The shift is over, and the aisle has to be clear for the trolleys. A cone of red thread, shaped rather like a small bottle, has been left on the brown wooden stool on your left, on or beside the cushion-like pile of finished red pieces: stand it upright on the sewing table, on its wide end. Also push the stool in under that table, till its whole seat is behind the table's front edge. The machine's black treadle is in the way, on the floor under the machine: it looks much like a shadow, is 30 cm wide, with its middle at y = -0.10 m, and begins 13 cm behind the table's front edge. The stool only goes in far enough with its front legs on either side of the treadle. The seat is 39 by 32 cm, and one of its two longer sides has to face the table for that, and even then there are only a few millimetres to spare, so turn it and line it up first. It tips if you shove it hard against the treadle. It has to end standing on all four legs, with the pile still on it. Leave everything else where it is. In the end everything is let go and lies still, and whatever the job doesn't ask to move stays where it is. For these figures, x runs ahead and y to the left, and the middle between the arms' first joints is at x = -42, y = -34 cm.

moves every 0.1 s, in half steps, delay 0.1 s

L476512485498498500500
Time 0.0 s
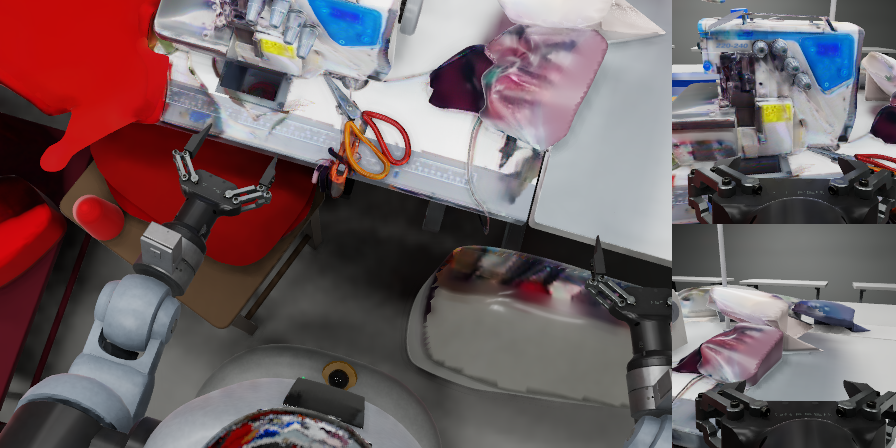C579 R596763300502526596600499498103e544745152 L462768335539530587591499459104e405741182

L452526470496496501500
L425542454495494503500e438438466
L415550446495494503500e426426466
L408558442491494506500
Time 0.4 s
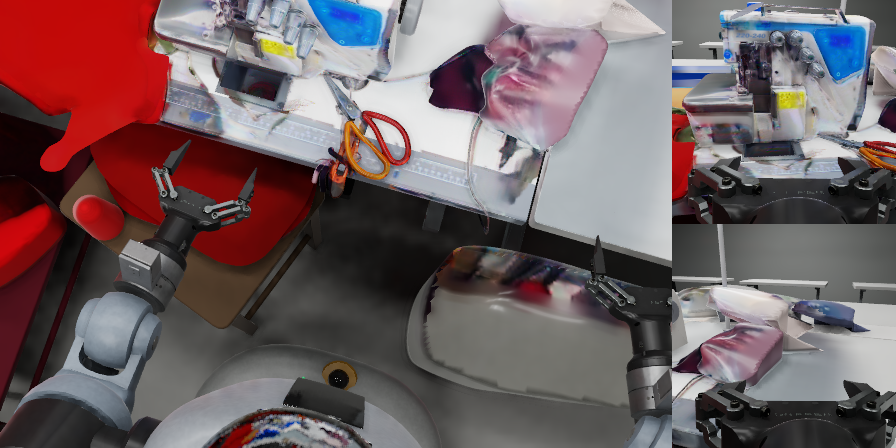C579 R596763300502526596600499498103e544745152 L452773329537531587592499461104e399733177

L406556442491492504500
L406552442493492504500e466434469
L406556442493492504500e462434478
L406558442493494504500
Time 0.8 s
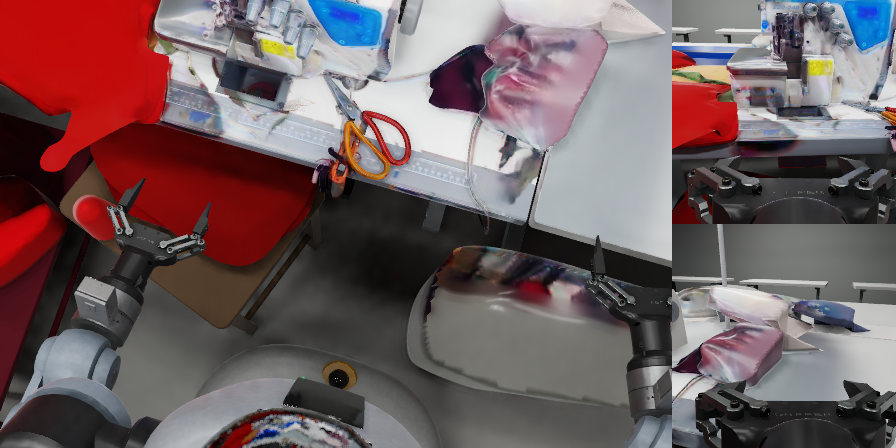C579 R596763300502526596600499498103e544745152 L434783318532536588594499466104e392720170

L406558444493494504500
L403562447493494504500
L404562451493494504500
L402566454495496503500e475480506
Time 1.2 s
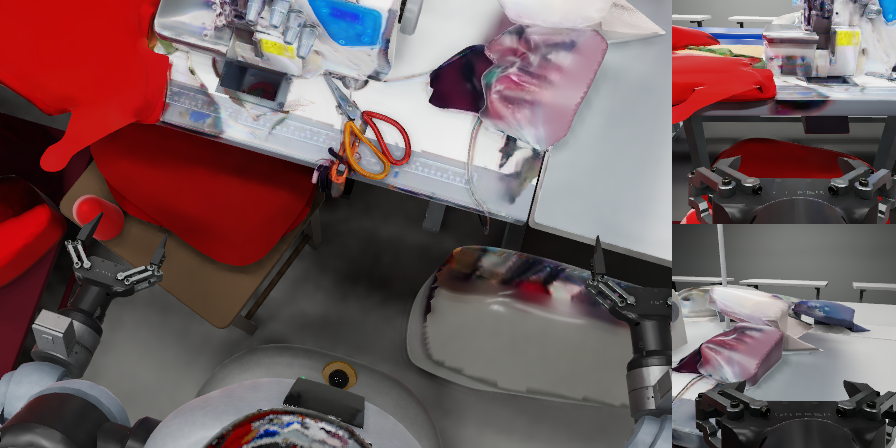C579 R596763300502526596600499498103e544745152 L414795306527540587596499470104e388712168

L403566457497496503500e474490512
L401574464495496503500
L402576470
L411568480
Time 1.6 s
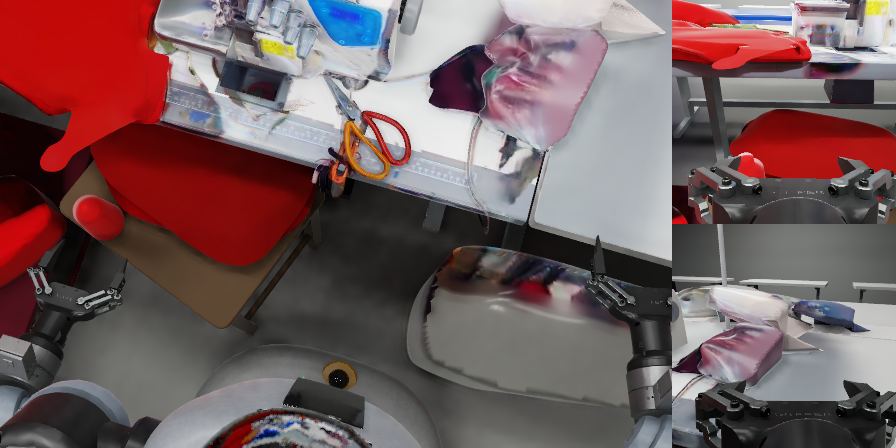C579 R596763300502526596600499498103e544745152 L398806300526542587596499472104e384711170

L420564482
L439548486
L450538489
L472520496
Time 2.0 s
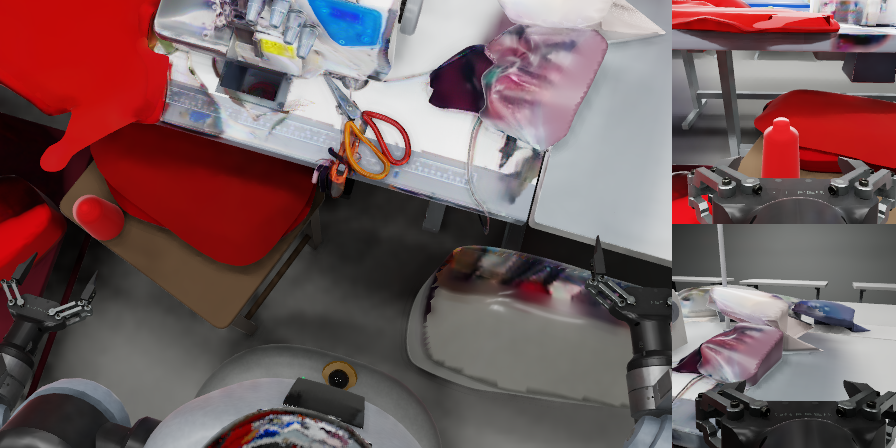C579 R596763300502526596600499498103e544745152 L385817297525543587596500472104e382716174

L488508501e508512500
Le510508498
hold
hold
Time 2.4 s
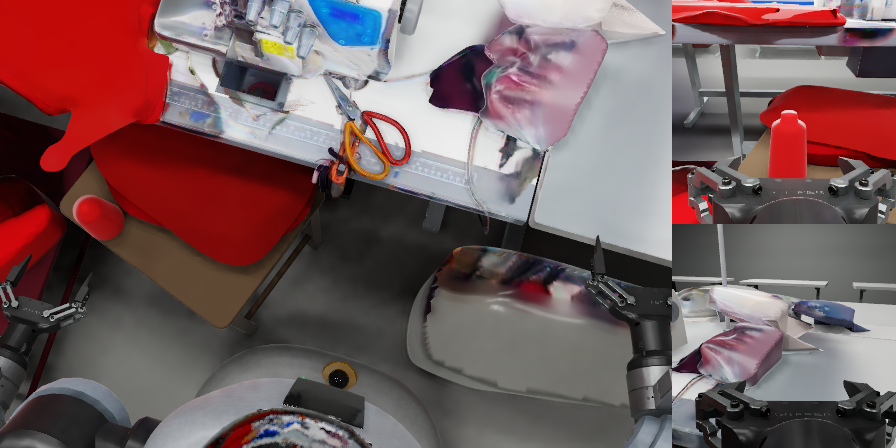C579 R596763300502526596600499498103e544745152 L383819297525543587596500472104e383718176

hold
L505510521
L510522541
L517534564
L519542571
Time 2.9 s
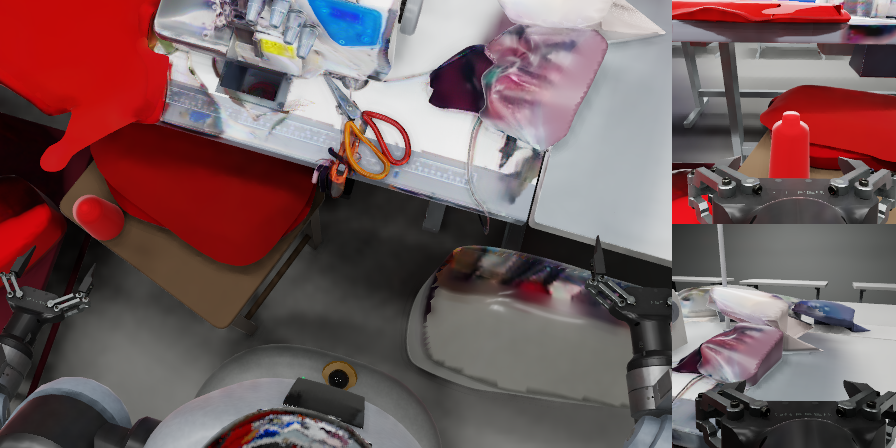C579 R596763300502526596600499498103e544745152 L384822302525543587596500473104e383722179

L520542573
L519540570
L514530550
L510520535
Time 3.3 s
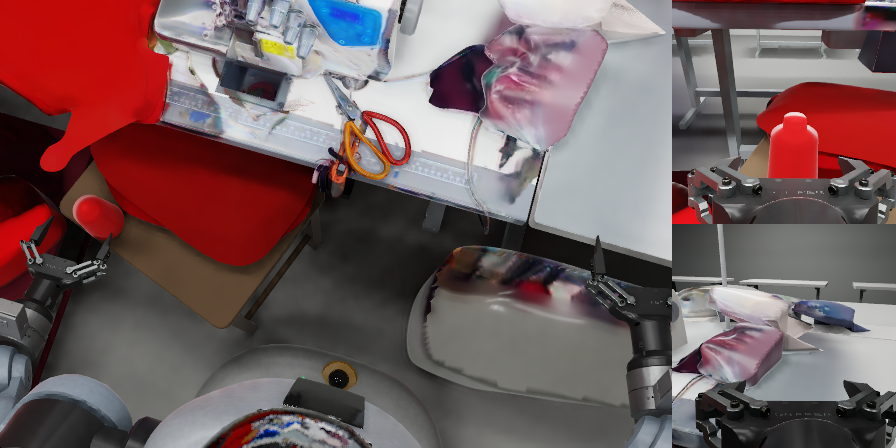C579 R596763300502526596600499498103e544745152 L387829316525542587596500472104e383732188

L505514519
L506510515
L504506507
L502504501
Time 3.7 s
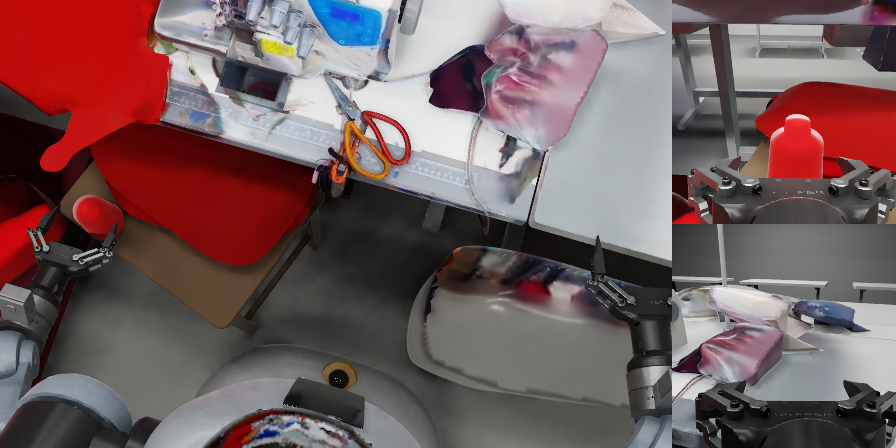C579 R596763300502526596600499498103e544745152 L388831321525542587596500473104e384735192

hold
hold
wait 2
L502502500500500500460
L502502500500500500460
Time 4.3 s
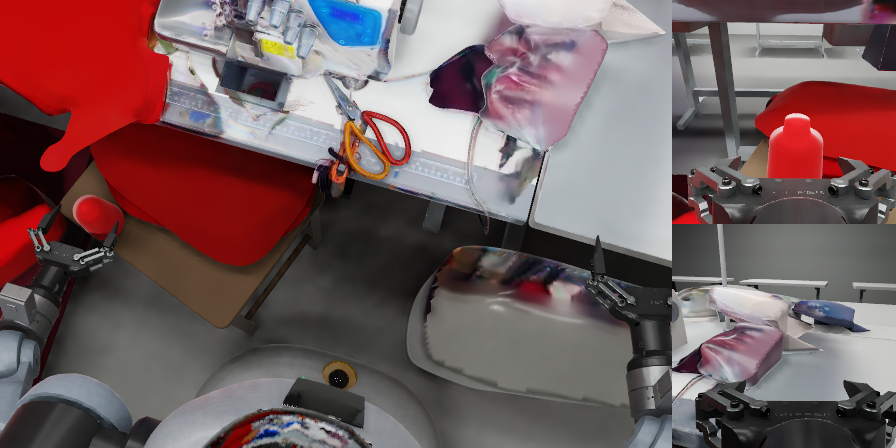C579 R596763300502526596600499498103e544745152 L388832321525543587596500473099e384735192

L500500500500500500460
L500500500500500500460
L500500500500500500460
L500500500500500500460
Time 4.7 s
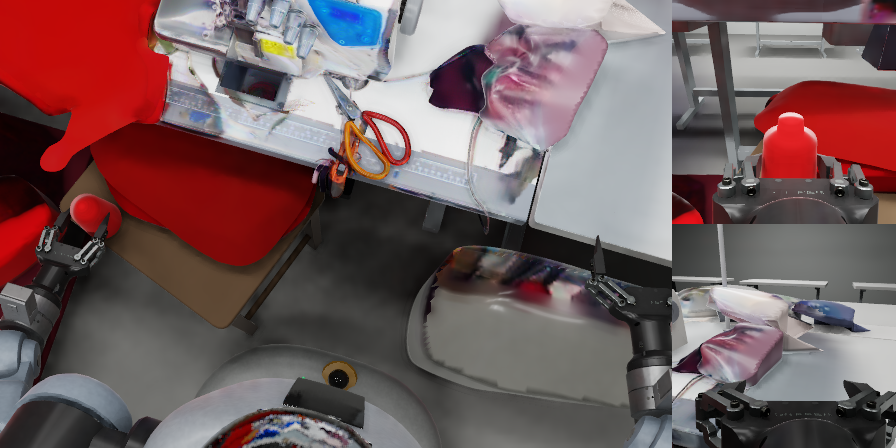C579 R596763300502526596600499498103e544745152 L389832321525543587596500472059e384735193

L500500500500500500460
L500500500500500500460
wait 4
L508452492
L519406483
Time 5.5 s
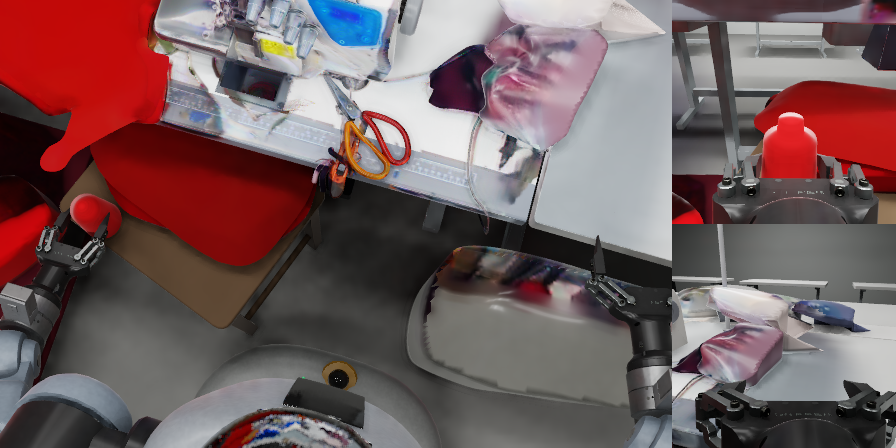C579 R596763300502526596600499498103e544745152 L389830319524544586596500473059e383732190

L540376488504504499490
L561376496506506499490
L582392501504508499490
L596406504502508500490
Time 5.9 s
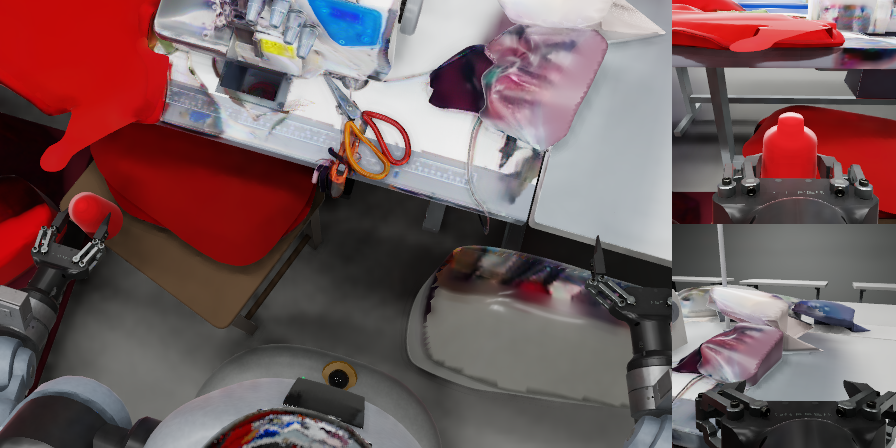C579 R596763300502526596600499498103e544745152 L396812317526544586596500471059e381723181

L593424509504508499490
L580440507504508499490
L571452503501508498490
L550464504501506498490
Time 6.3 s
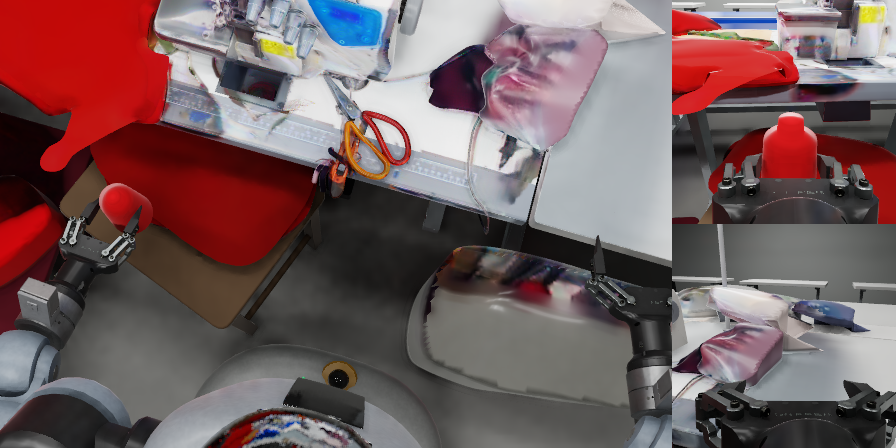C579 R596763300502526596600499498103e544745152 L412799317530544585594500466059e382718177

L552466504502506500490
L561464504502506500490
L573454505503508497490
L550464504
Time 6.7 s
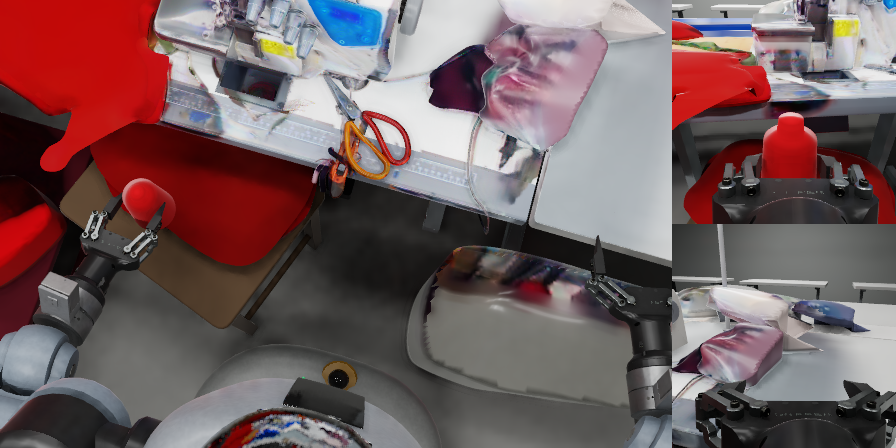C579 R596763300502526596600499498103e544745152 L423793318534544584593500463059e382717176

L550464504502504500490
L561462504500506500490
L573450505501508498490
L551460508503504497490e510510500
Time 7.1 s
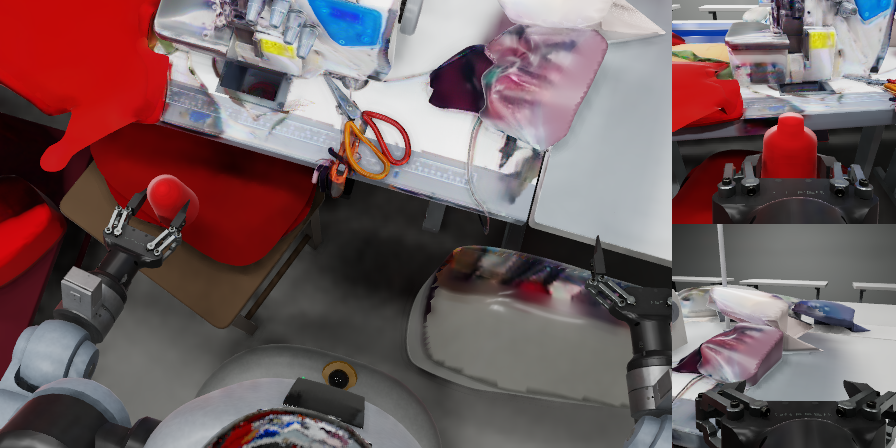C579 R596763300502526596600499498103e544745152 L433788318536544582591500459059e382718176

L553462506503504497490e510514500
L561462504502506500490
L572450507504508499490
L553460508503506497490
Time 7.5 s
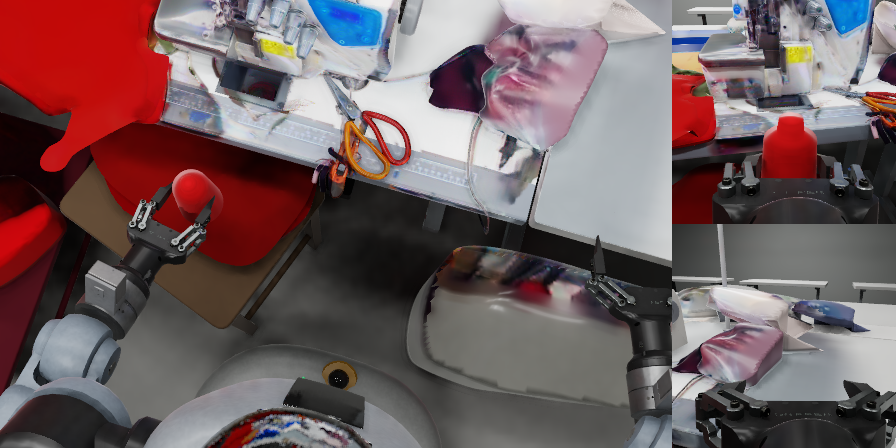C579 R596763300502526596600499498103e544745152 L446781319539544581590501456059e383720177

L553460506503506497490
L559460504502506500490
L569452506501506498490
L553460506503506497490
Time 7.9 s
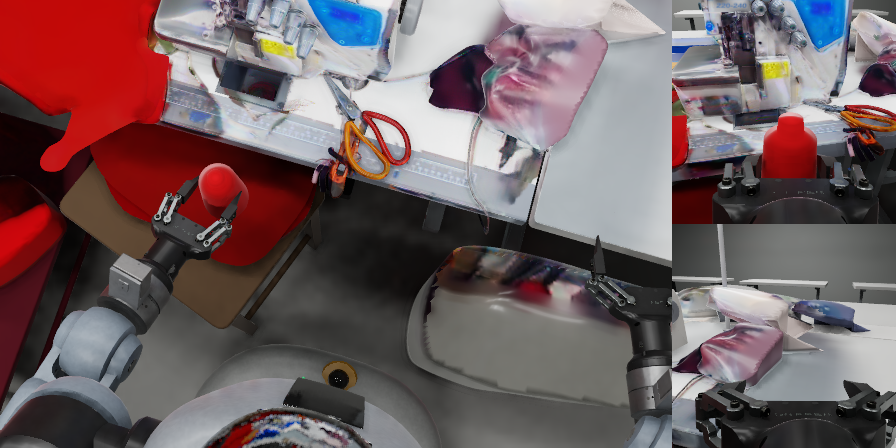C579 R596763300502526596600499498103e544745152 L455776319542544579588500453059e384723179

L545464506503504497490
L538472503502504500490
L538468505
L530474505
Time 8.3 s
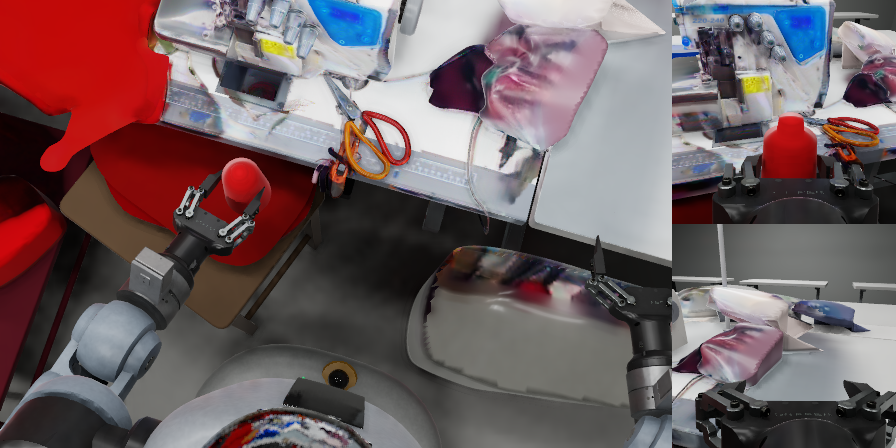C579 R596763300502526596600499498103e544745152 L463771320544544578587500451059e384727182

L527478502501504498490
L521480501
L519482502
L519482502
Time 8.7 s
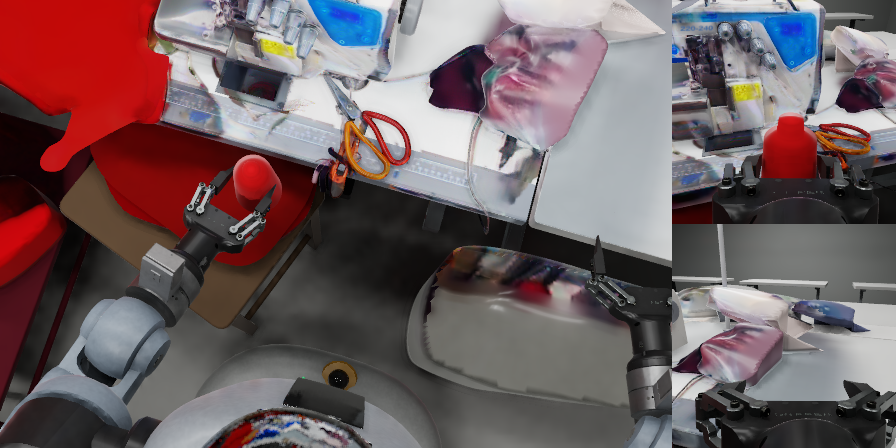C579 R596763300502526596600499498103e544745152 L467768320546543578586500449059e385729183

L517484502
L517484504
L513486503
L509488502
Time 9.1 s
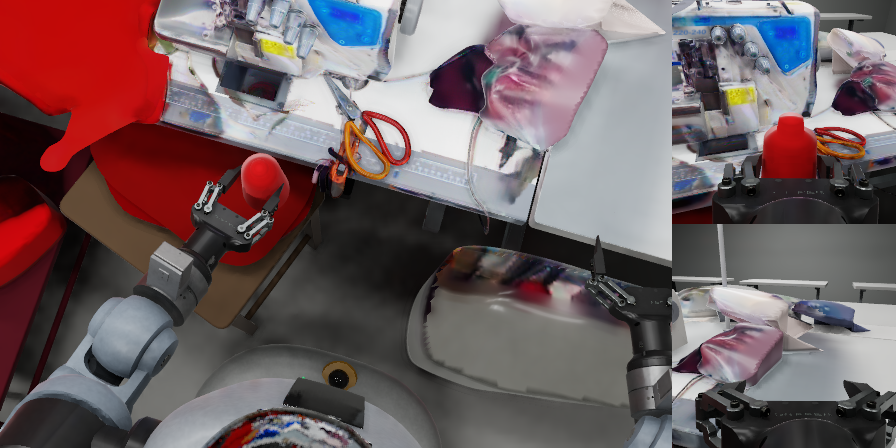C579 R596763300502526596600499498103e544745152 L470767320546543578586500449059e386731185

L504490501e491498506
L502492501e491498506
L504490501
L504490501
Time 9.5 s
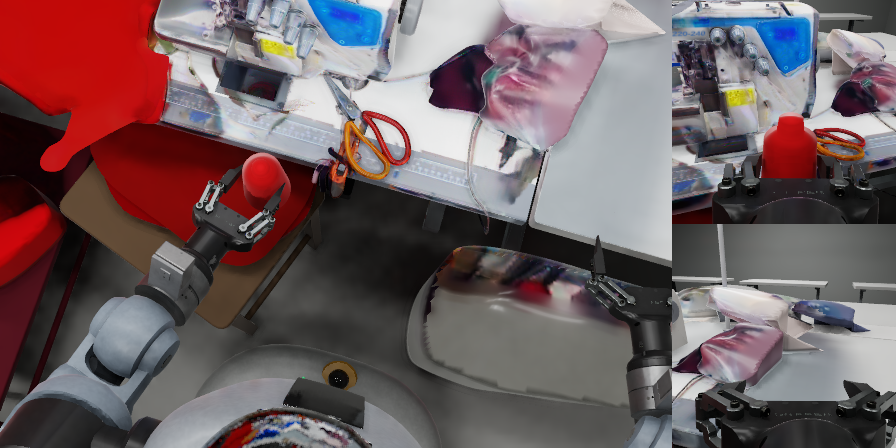C579 R596763300502526596600499498103e544745152 L470767320546543578586500449059e385731185

L502494501
hold
hold
hold
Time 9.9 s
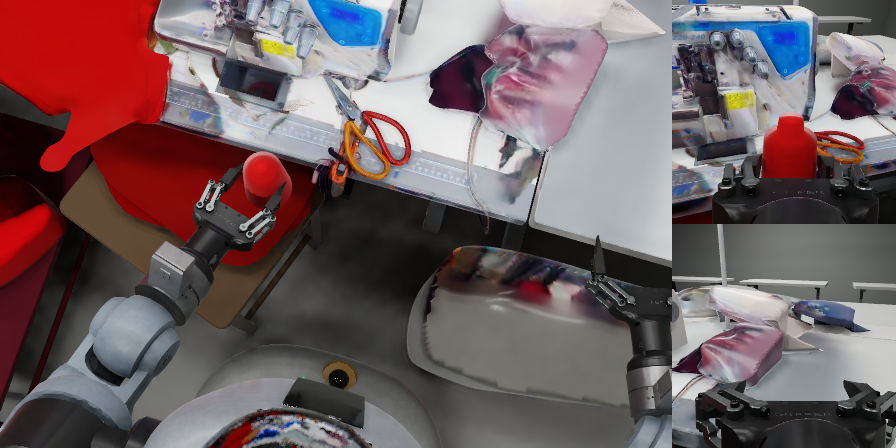C579 R596763300502526596600499498103e544745152 L470766320546543578586500449059e386732186

hold
L516500525
L531500552
L528498549
L526500549e511544563
L532504556e514548575
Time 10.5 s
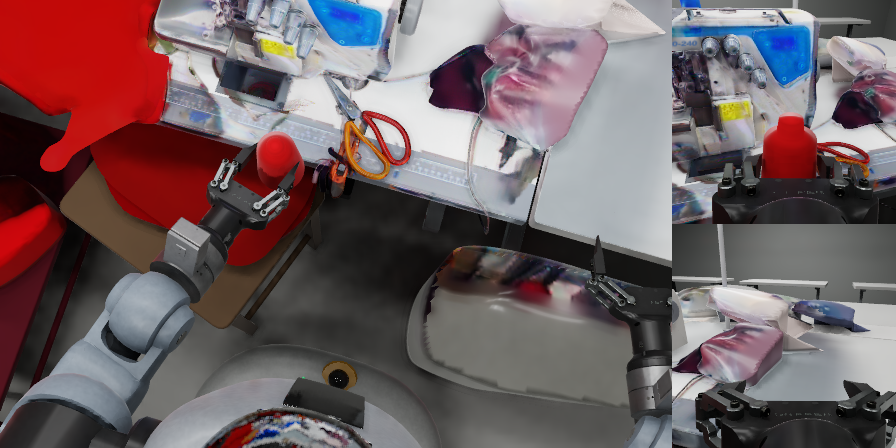C579 R596763300502526596600499498103e544745152 L475765328546542578586500449059e389740195

L526500549
L525504545
L527508545
L525504545e509524562
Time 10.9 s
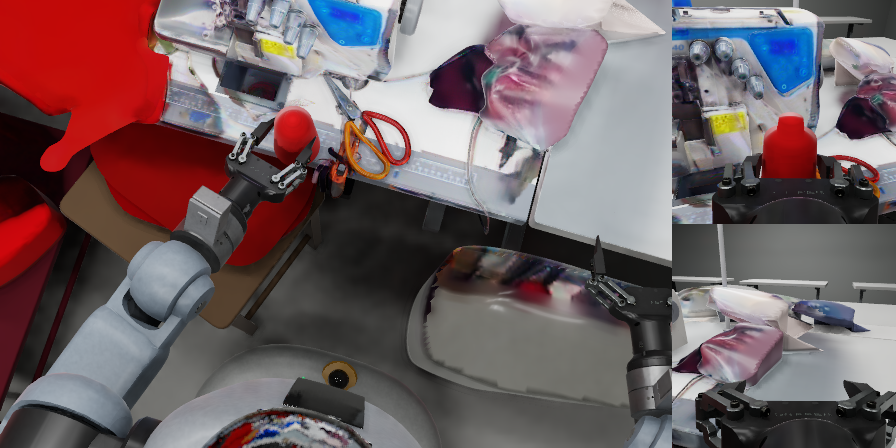C579 R596763300502526596600499498103e544745152 L481765338546542578586500449059e392748207

L518514533e494512551
L510522524
L509524519
L505518513
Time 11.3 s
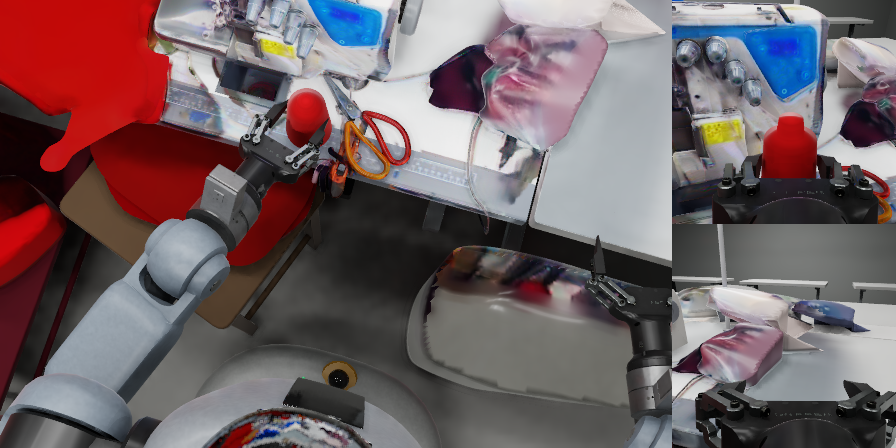C579 R596763300502526596600499498103e544745152 L485768344546542578586500449059e393751216

L504514507e484496518
L502516501e478490518
L499518502
L500518502
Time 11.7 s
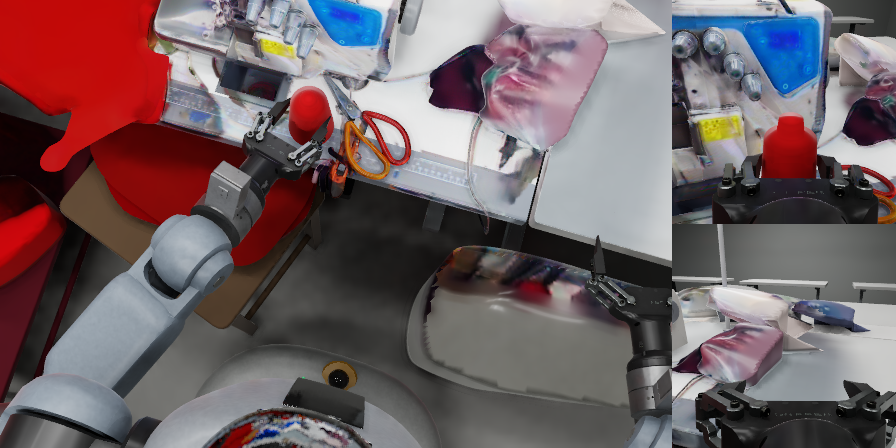C579 R596763300502526596600499498103e544745152 L485770346546542578586500449059e391750219

L499518502
L499512502e481492515
L500508500e481492515
hold
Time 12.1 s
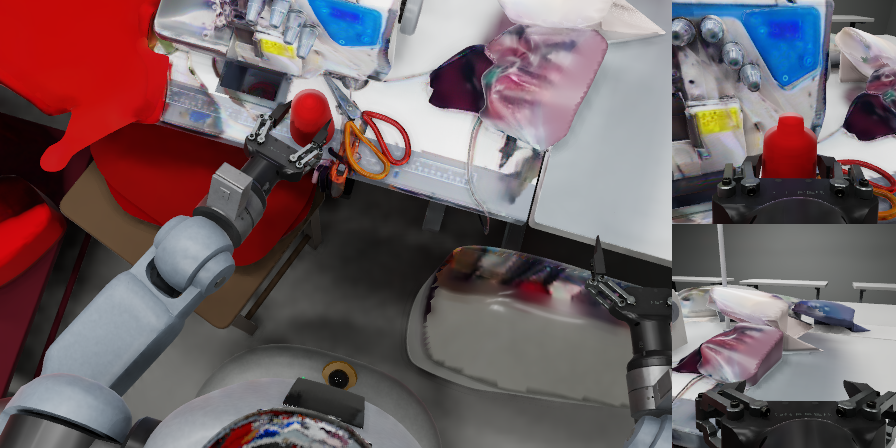C579 R596763300502526596600499498103e544745152 L486773346546542578586500449059e389750220

hold
hold
hold
L498502500500502500540
L498502500500502500540
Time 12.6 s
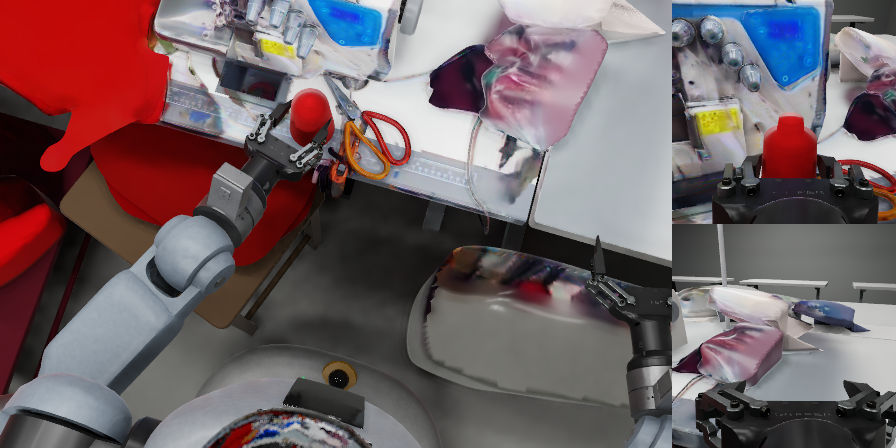C579 R596763300502526596600499498103e544745152 L486773346547542578586500449061e389749221

L498502500500500502540
L498502500500500500521
L501504498498500500507
hold
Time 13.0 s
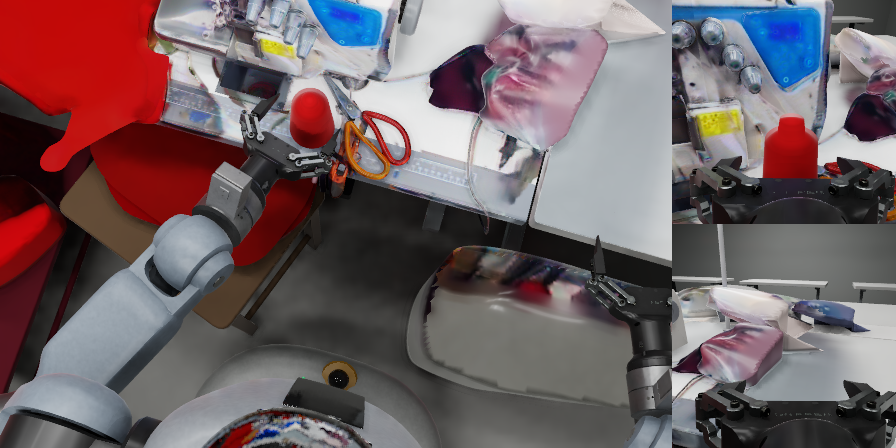C579 R596763300502526596600499498103e544745152 L486773346547542578586500449102e388749221

hold
hold
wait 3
L489496482
L477494462
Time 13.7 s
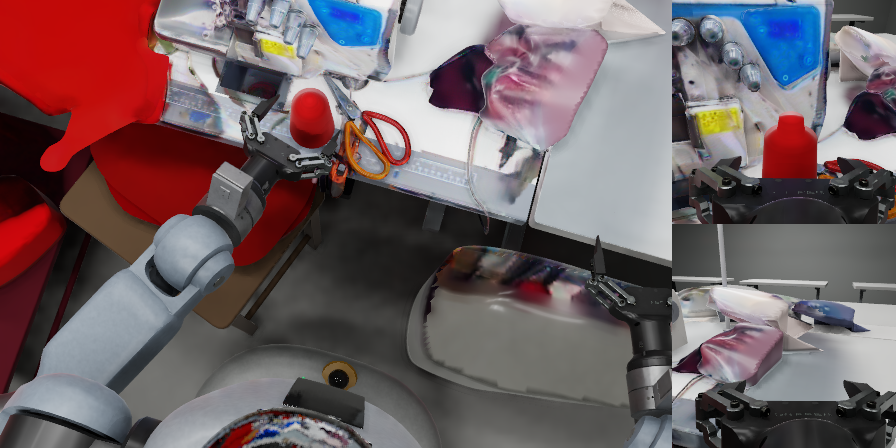C579 R596763300502526596600499498103e544745152 L485773346546543578586500449103e387748220

L467492450
L467492448e449452461
L473492457e452456472
L477494466
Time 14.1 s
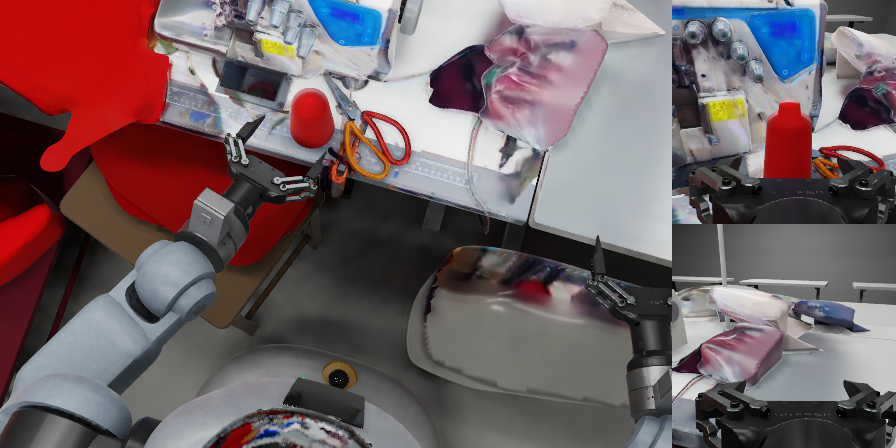C579 R596763300502526596600499498103e544745152 L480772336546543578586500449103e381742214

L488496482
L494500493
hold
hold
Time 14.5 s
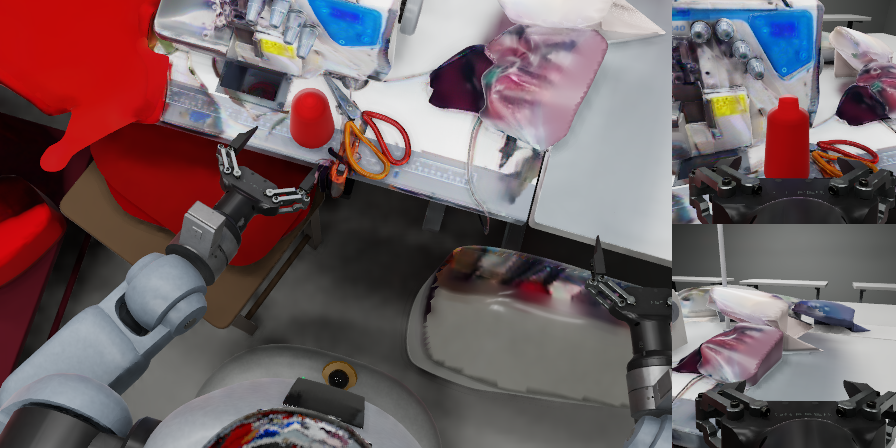C579 R596763300502526596600499498103e544745152 L478771333547543577586500448103e377738210

hold
L480508476
L464516453
L449530424498504500500
L440532412
L434540407497504503500
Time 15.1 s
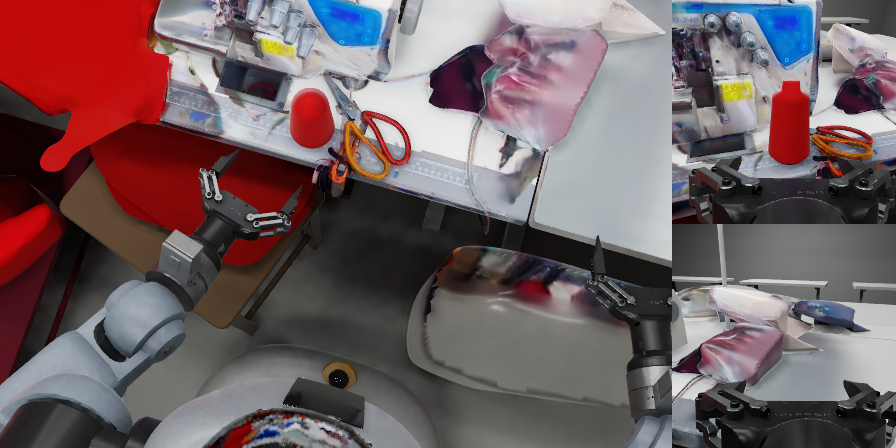C579 R596763300502526596600499498103e544745152 L470774323547542578585500448103e370727202

L436542406497504503500
L434550413
L430564416495502503500
L430574422495502503500
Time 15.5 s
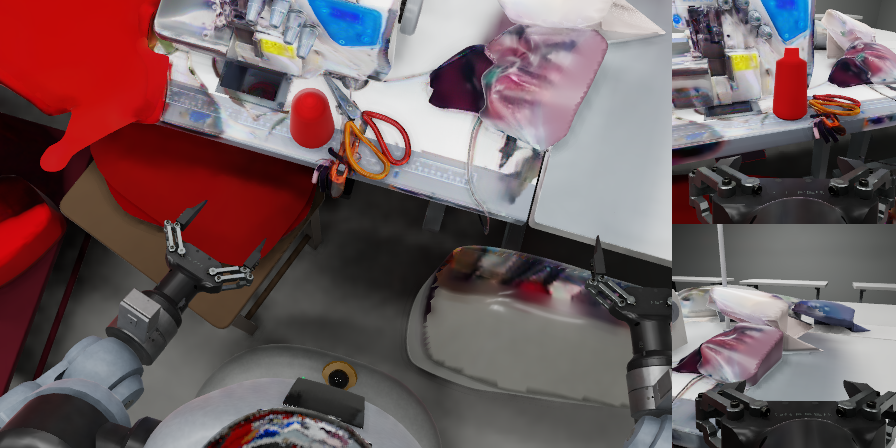C579 R596763300502526596600499498103e544745152 L458781306549542576584500446103e363708192

L431578428495504503500e503460470
L432586432495502503500e508478473
L429588437497502505500
L434594438
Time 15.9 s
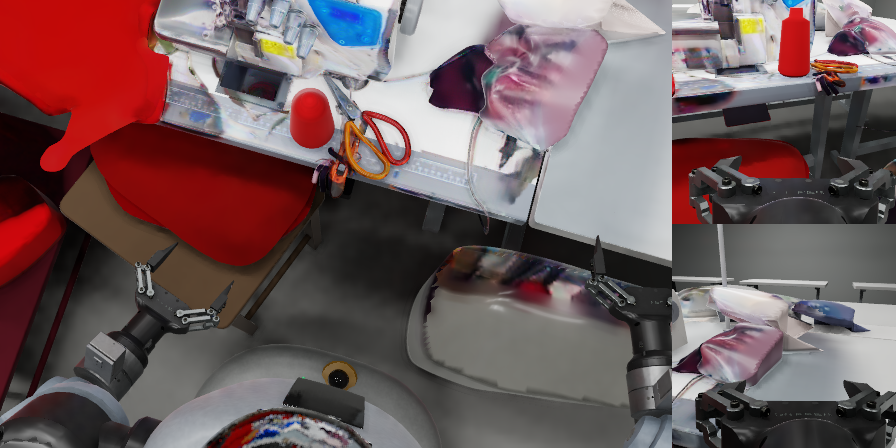C579 R596763300502526596600499498103e544745152 L445795292550544575583500444103e363700187

L435598442
L437598445495502503500
L435598446495502503500
L439600453e530548487
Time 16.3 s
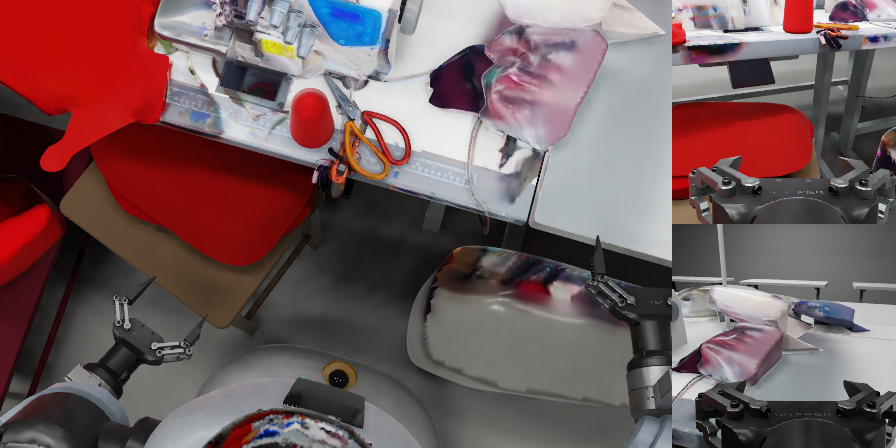C579 R596763300502526596600499498103e544745152 L433813281551545573582500443103e365703186

L444608456497502503500e539562484
L459614477
L471620492
L493610506
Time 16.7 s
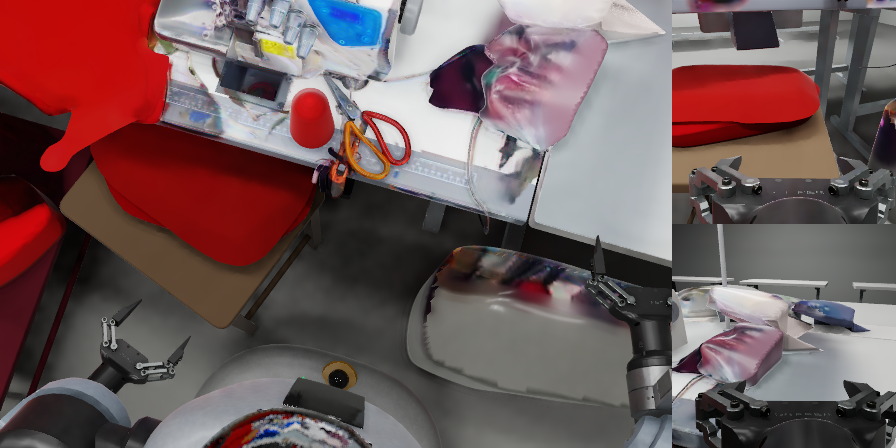C579 R596763300502526596600499498103e544745152 L424836275551546572581500442103e373718186

L498598511e558586517
L503574512e554568512
L497558513
L494532508
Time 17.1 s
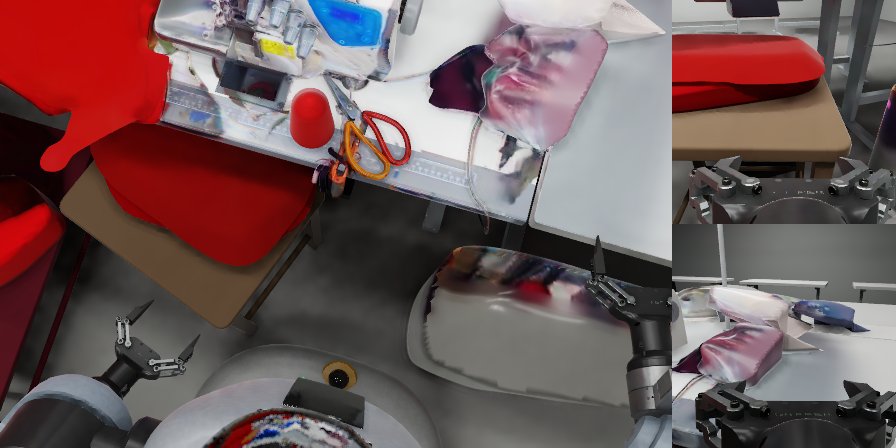C579 R596763300502526596600499498103e544745152 L425850277551547572581500442103e381730189

L500512502
L503504495
L503502497
L503502497
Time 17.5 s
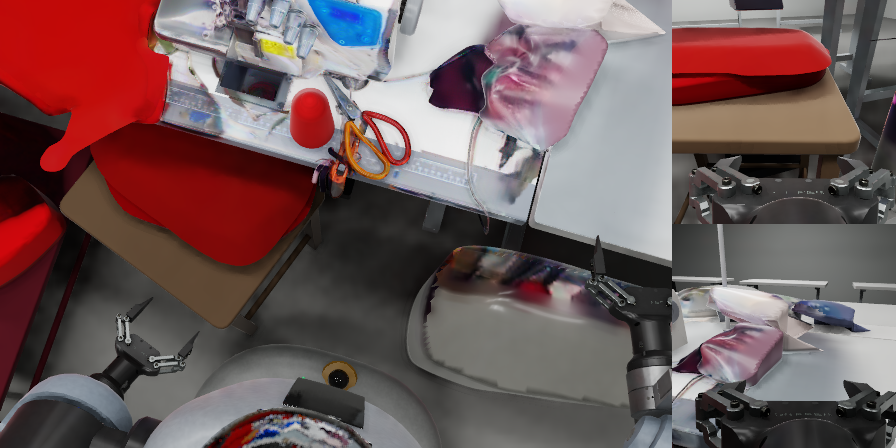C579 R596763300502526596600499498103e544745152 L424853278551547572582501442103e383733191

L503502497
hold
hold
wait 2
R479512491496490499462 L506502507
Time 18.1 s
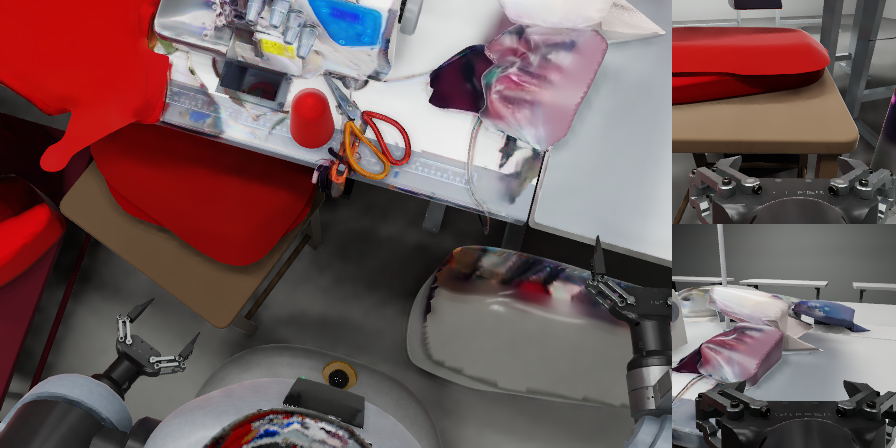C579 R596763300502526596600499498103e544744151 L425853278551547572581500442103e383733191

R458524481493480498462 L512502516
R437538470489472497470 L516502523
R426546464487468497489e544460463 L516498525
R421548462486464495500e550458467 L522498522500498500500e526512488
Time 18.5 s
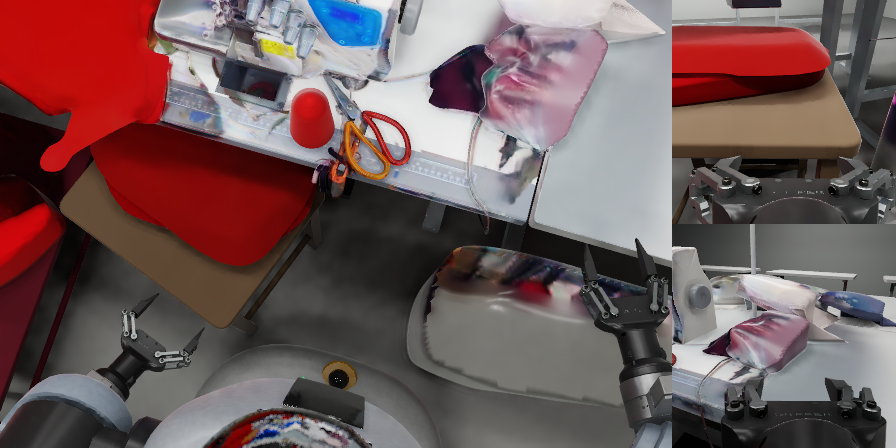C579 R587767296488531594599497513066e548740148 L427854281551547572581500442103e384734191

R419550462485464496500 L527498516500494500500e534512477
R419550464485464496500 L532496515502490500500
R417550464486464495500 L542490521504488499500
R415556465486464495500 L546490522503486497500
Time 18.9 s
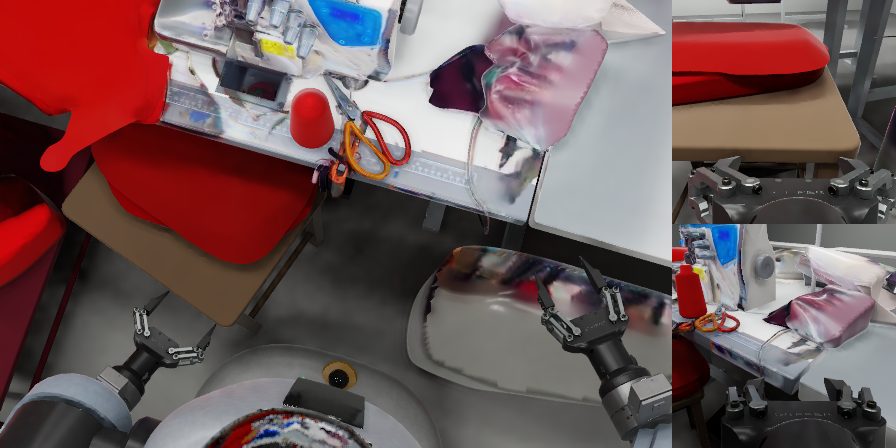C579 R568778288464542583591496542065e558734144 L433855282547549574584501446104e390737188

R410562466486464495500 L546488522503486497500
R408566475489466497500 L544490522502488500500
R407568479491468496500 L545488524502488500500
R407572483491470496500 L537488524503490497500
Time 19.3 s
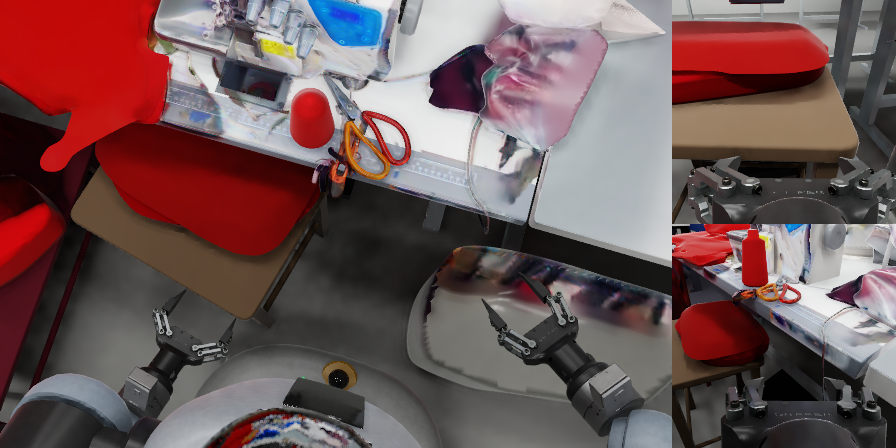C579 R549791282447550568578497562065e565733146 L441855284540549578589501454104e396738185

R408572487493470496500 L530488522503494497500
R412574492493472496500 L515490519e494504510
R412574494493474496500 L506490515e485502514
R413576496495476497500 L495490505
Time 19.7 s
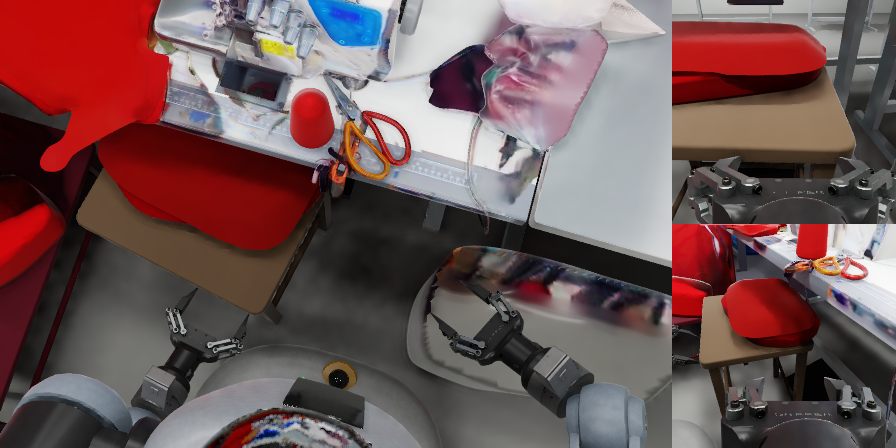C579 R534804280438555556566498575065e568737152 L445855285538549578590500456104e398739184

R411576499497478497500 L486490495
R412580503495480497500 L472492484
R413578507497480497500 L459498475
R417580508497480497500 L447502486
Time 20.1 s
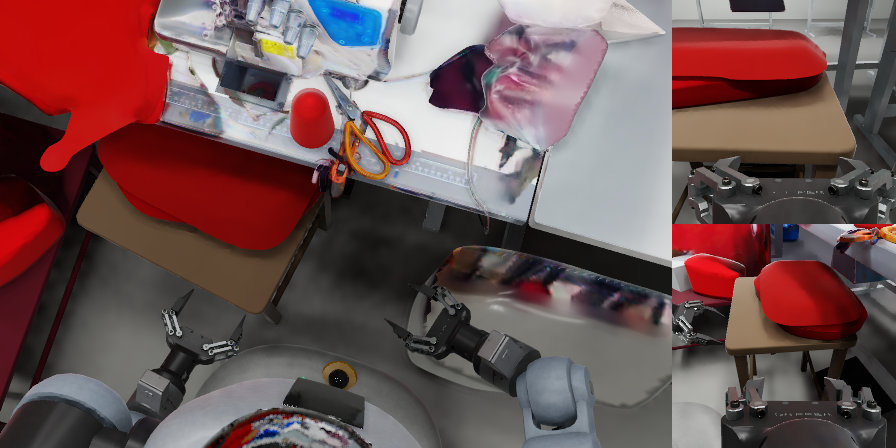C579 R516820280432558544553498585065e566744162 L442853284539547579590500456104e396738184

R417582506497480497500 L443502503
R417582508497482497500 L442500522
R417582508497482497500 L445500528
R417582506497482497500 L446498534
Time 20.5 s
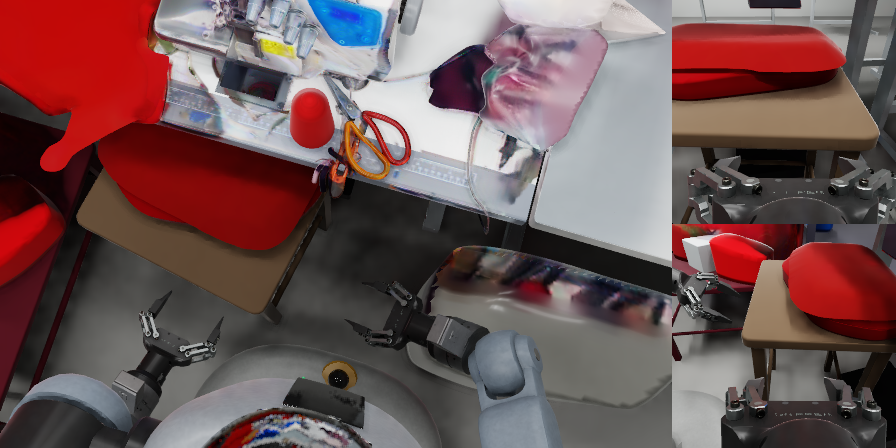C579 R499836281428561533541498591065e561752174 L432854284539548579590499456104e392736186

R417582506497482495500 L446500532
R417584506497482495500 L446500532
R417582506497480497500 L446498532
R427576503495482497500e478516588 L450498531e498506511
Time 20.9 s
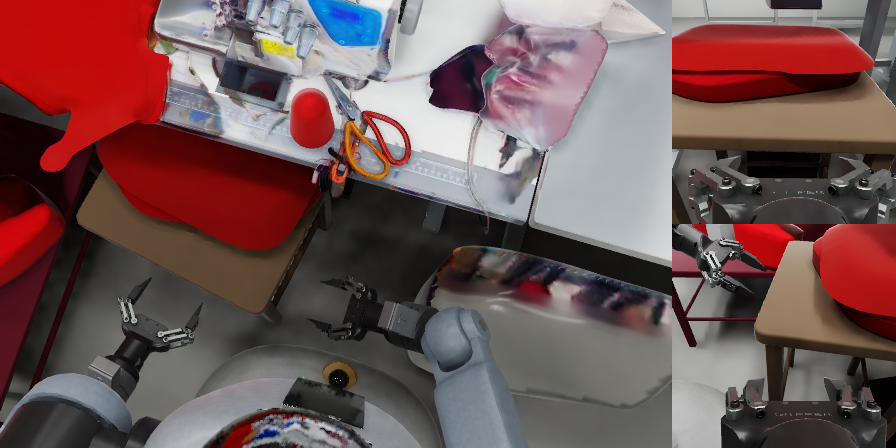C579 R482852283426564523528498596065e553758188 L422854290539548579590499456104e388737190

R437570503497486497500e483510584 L455498527e506508507
R455556503497488497500 L464500521
R465544498497490497500 L471500515
R484524500 L482500511
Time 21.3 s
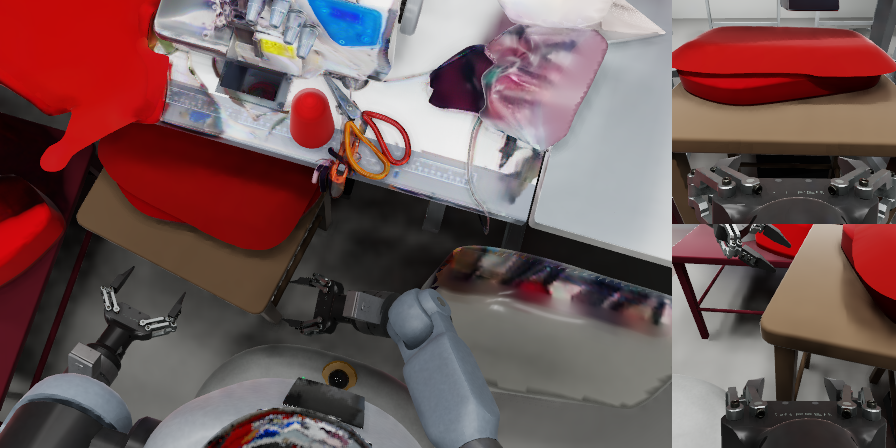C579 R470864284426565514519500598065e549761203 L415853295539547579590500456104e388738192

R495510497 L489500505
L494500501
L497500503
L497498503
